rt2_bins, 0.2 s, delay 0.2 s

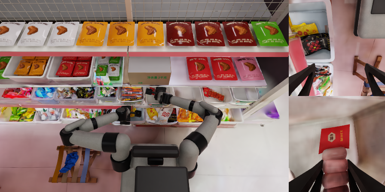R 510 -41 503, 58 19 -79, 81 -20 55, 39. L 309 186 474, 1 0 -100, -100 0 -1, 89. Camera -106 33 1592, 47 2 -88, 2 -100 -1

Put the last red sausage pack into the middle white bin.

0 115 127 137 114 115 135 255 128 128 128 128 128 128 3
